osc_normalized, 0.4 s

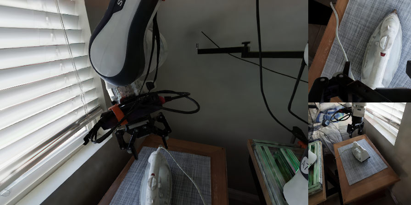R 398 1 212, -31 4 -95, 87 42 -26, 87. Camera 263 318 516, 32 -86 -39, -94 -32 -6

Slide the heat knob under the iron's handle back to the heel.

[0.019, 0.029, -0.142, -0.087, 0.005, -0.123, -1.00]
